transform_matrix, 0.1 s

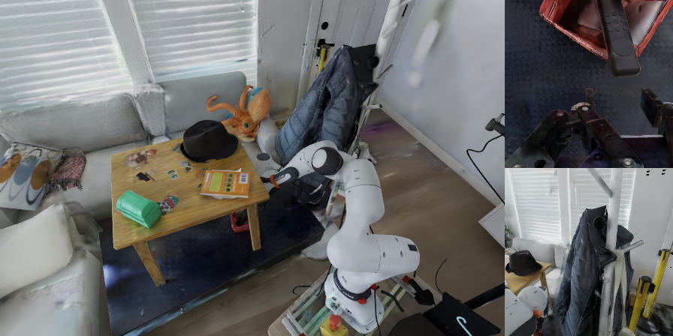R 643 -78 155, 3 12 -99, 99 11 4, 50. Camera -38 477 1400, 53 -41 -74, -62 -79 0
matrix: -0.112 0.993 0.030 0.643 0.986 0.108 0.125 -0.078 0.121 0.043 -0.992 0.155; gripper: 0.050

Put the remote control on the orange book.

matrix: -0.102 0.995 0.013 0.649 0.983 0.098 0.158 -0.067 0.156 0.029 -0.987 0.145
